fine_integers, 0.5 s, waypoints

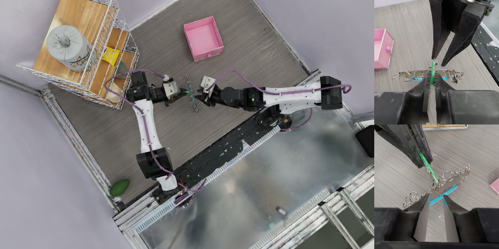R 265 -25 174, 76 52 -39, 56 -83 0, 25. L 298 24 212, -34 -91 -25, -94 35 2, 3. Camera 90 154 1181, 9 -6 -99, -58 -81 0
26504,-2540,17430,-22734,-6982,-15055,2507,29799,2447,21180,11016,-15583,8312,349

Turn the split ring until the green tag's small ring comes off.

26504,-2540,17429,-22729,-7000,-15050,2500,29797,2443,21190,11007,-15571,8318,0
